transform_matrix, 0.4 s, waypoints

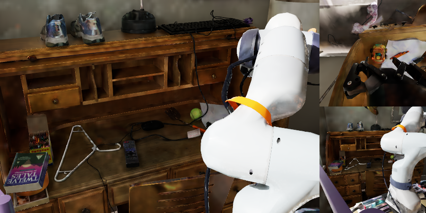R 469 -676 120, 20 -22 -96, 35 93 -14, 85. Camera -272 450 715, 73 -53 -43, -58 -81 0
matrix: -0.916 0.348 0.197 0.469 0.306 0.927 -0.216 -0.676 -0.258 -0.138 -0.956 0.120; gripper: 0.085

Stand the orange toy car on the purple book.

matrix: -0.910 0.369 0.189 0.481 0.329 0.920 -0.213 -0.690 -0.253 -0.131 -0.959 0.036
